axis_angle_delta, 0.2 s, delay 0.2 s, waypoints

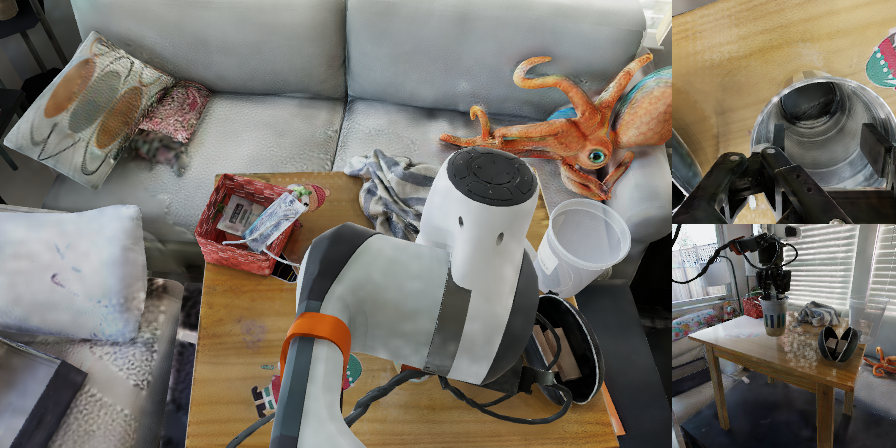R 424 -31 133, 1 0 -100, 1 100 0, 59. Camera 143 24 800, 53 13 -84, 25 -97 1

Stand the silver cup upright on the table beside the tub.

position: 0.0 0.0 -0.1; rotation: -0.11 0.94 0.32 0.8; gripper: 6.0
